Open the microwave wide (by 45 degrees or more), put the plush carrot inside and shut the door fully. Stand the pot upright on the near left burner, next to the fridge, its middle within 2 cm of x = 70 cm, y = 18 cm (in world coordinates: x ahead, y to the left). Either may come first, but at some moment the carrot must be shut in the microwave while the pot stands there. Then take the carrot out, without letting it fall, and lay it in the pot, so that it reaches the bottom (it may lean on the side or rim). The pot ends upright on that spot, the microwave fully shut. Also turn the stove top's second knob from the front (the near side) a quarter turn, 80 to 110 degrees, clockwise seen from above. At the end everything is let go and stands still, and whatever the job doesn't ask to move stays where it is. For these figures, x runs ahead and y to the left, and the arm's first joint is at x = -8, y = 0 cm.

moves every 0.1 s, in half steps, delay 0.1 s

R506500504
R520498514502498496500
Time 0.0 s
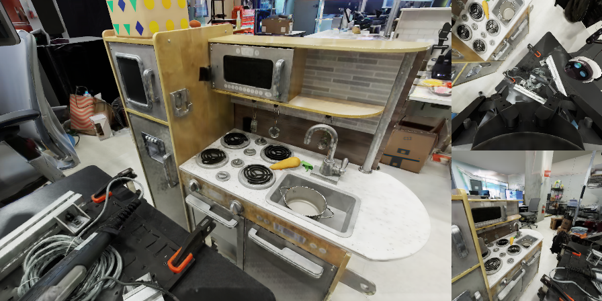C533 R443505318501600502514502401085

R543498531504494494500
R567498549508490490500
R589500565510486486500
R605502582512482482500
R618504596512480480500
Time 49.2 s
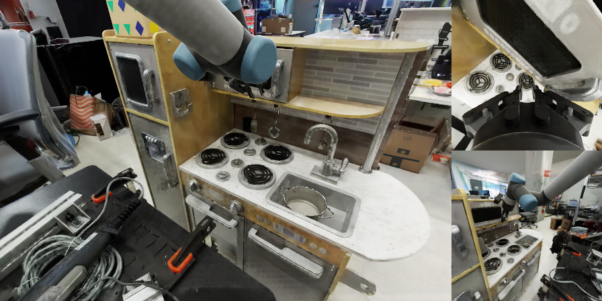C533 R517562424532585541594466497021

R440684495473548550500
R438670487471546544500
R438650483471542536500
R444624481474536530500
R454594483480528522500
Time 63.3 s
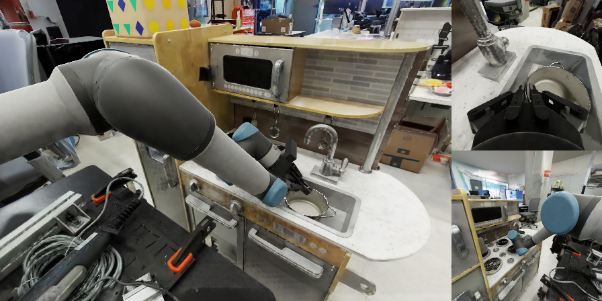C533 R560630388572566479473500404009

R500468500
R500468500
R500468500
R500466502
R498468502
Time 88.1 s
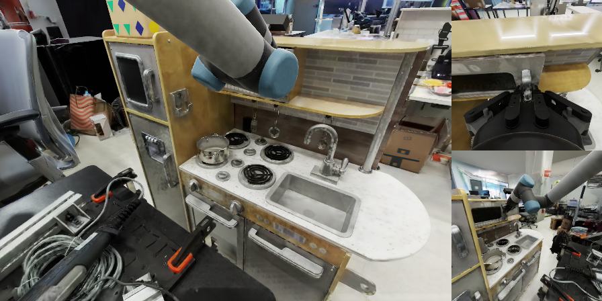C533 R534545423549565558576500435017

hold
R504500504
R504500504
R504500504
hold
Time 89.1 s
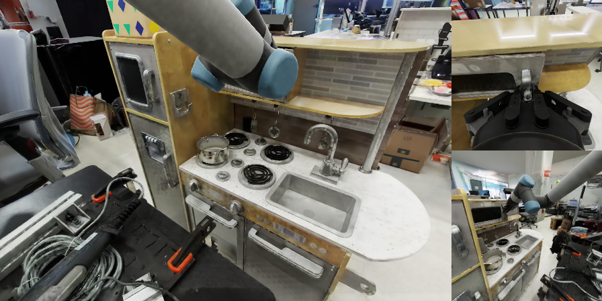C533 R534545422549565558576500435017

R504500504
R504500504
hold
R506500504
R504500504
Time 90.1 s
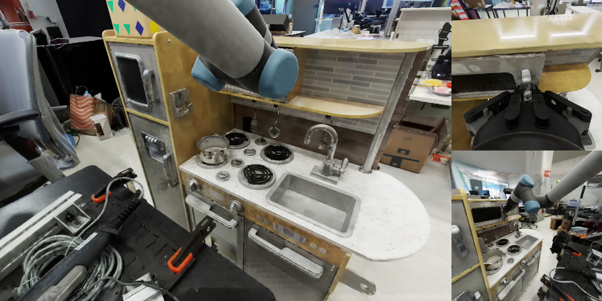C533 R534545423549565558576500435017

R478498476500510500490
R476500476500510500490
R476500476500510500490
R474498476500512500490
R474500476500512502490
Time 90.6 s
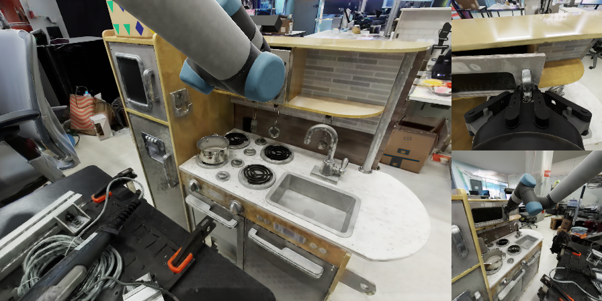C533 R530545418554564555572500430017

R474500478500512500490
R474498480500510500490
R472500478500510500490
R470500478500510502490
R472498480500510500490
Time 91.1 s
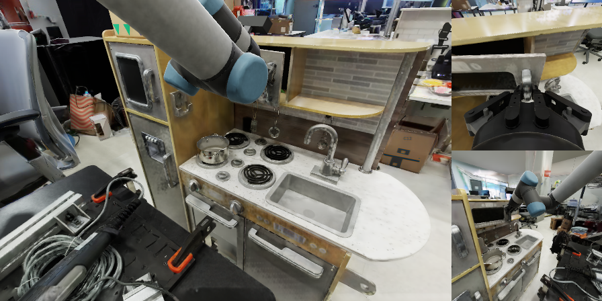C533 R524545413558564550566500425017

R472500480500510500490
R470500482500512500490
R468498479500512500490
R470500482500512500490
R468500481500510500490
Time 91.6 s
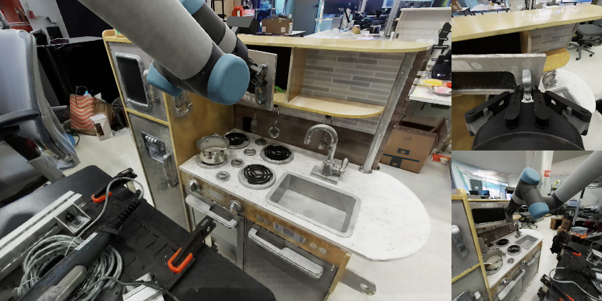C533 R518545409562564545559500419017

R470498484500510500490
R468498483500510500490
R468500485500510500490
R468498485500510500490
R466498485500510502490
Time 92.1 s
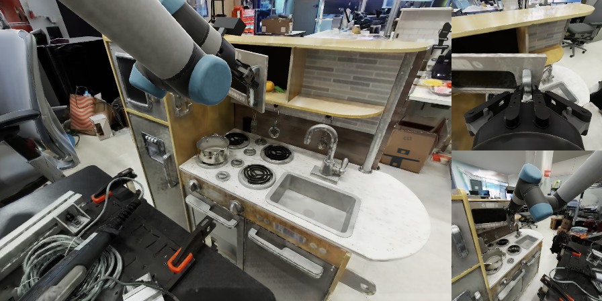C533 R512545406565564540553500415017

R466500485500510502490
R466500487500510500490
R466498487500510500490
R464498489500512500490
R464498489500512500490
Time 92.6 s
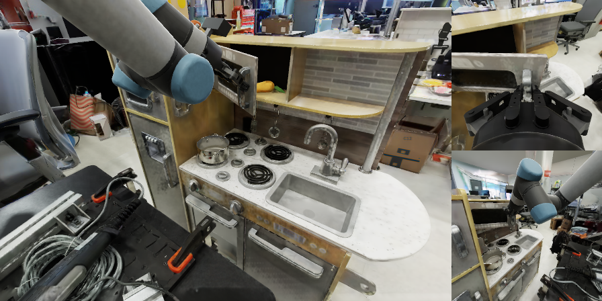C533 R505545403568564535546500411017

R466498489500510500490
R464498491500508500490
R464498491500510500490
R464498491500510500490
R464498493500510500490
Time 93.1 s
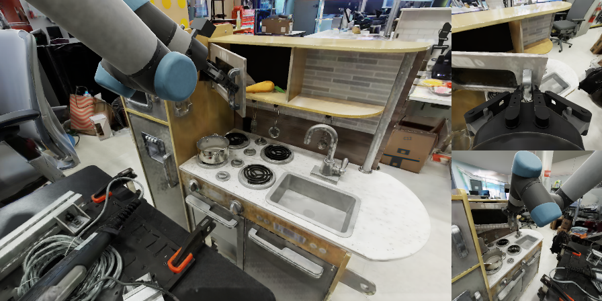C533 R498545401571564529538500408017

R464498493500510500490
R462498495500510500490
R462498495500510500490
R462498495500510500490
R462498497500510500490
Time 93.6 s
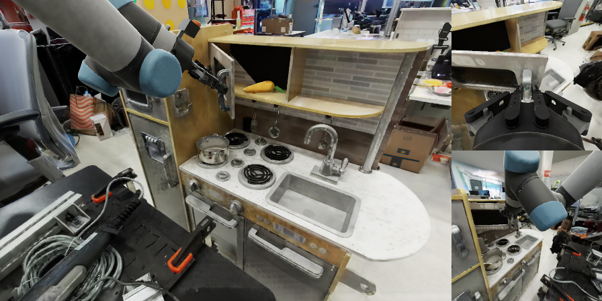C533 R491545400573564523530500405017

R462498497500510502490
R462498499500510502490
R462498499500508500490
R462498501500508500490
R462498501500508500490
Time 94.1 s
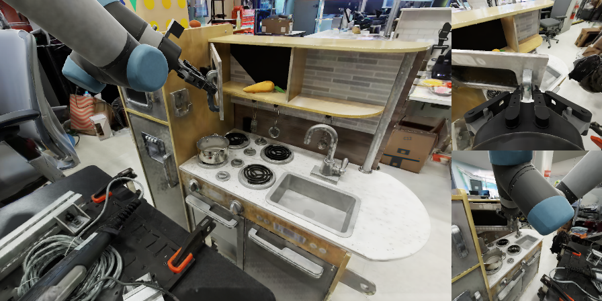C533 R484545399575564517523500403017

R460498501500510500490
R462498503500510500490
R462498503500510500490
R464498505500510500490
R462498505500508500490
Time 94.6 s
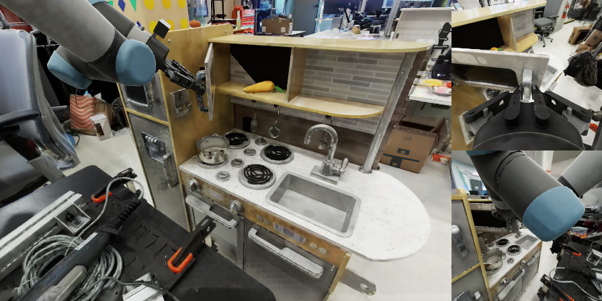C533 R477545399576564511514500401018

R462498505500508500490
R462498507502508500490
R462498507502510500490
R468498507500508500490
R468498507500508502490
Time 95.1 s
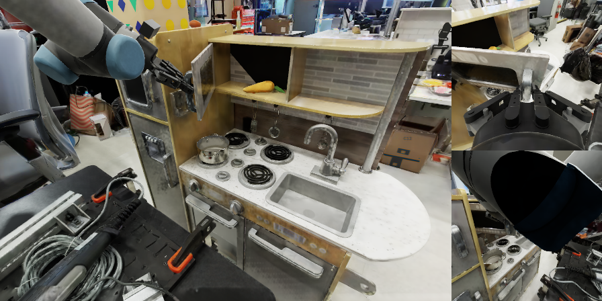C533 R469545400577564505507500400018

R468498509500508502490
R466498509500508500490
R470498509500508500490
R474498510
R478498508502506500490
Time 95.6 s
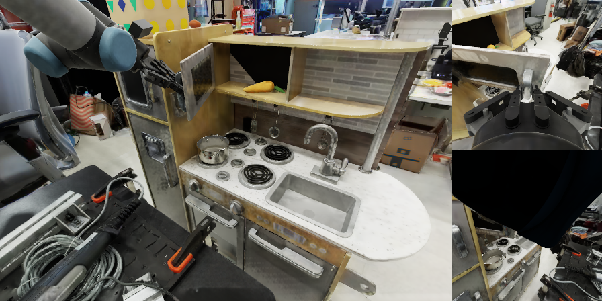C533 R463545402577564500500499400018

R486498506502502500515
R492498504500502500515
R496498502500498500515
R496498502500500500508
R496498502
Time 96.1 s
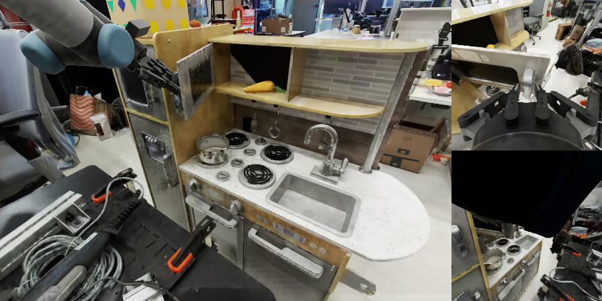C533 R461545402577564498498500400033

R498498502
hold
hold
hold
hold
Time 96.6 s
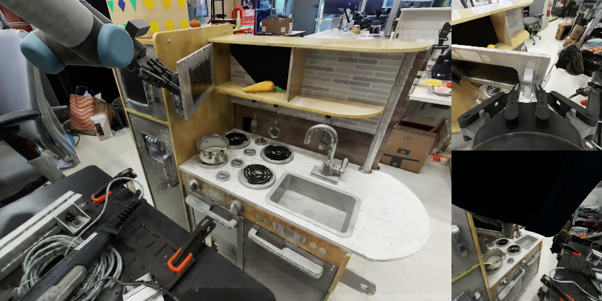C533 R461545403576564499498500400033

hold
R490492500
R480484500
R474478500
R476478500
R476478498500496500500
R474478496500494502500
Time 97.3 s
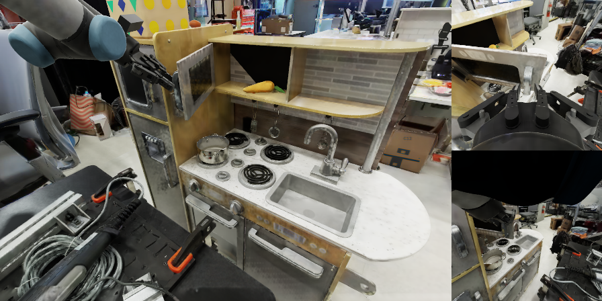C533 R457542402576565499499499400033

R476480494500492502500
R480486486500488504500
R482492478500482506500
R484496472500478508500
R486496474500478508500
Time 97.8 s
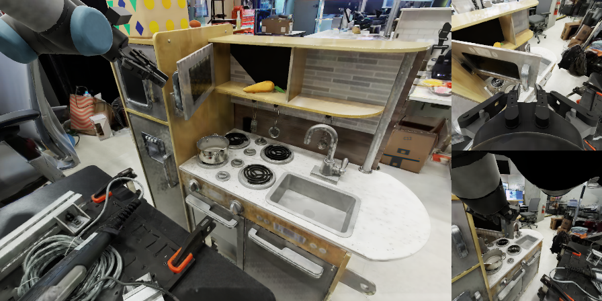C533 R452539399574567506508499400033

R494496474500482506512
R500496474500484506512
R504498476500488504511
R504498478500488504500
R504498480500490504500
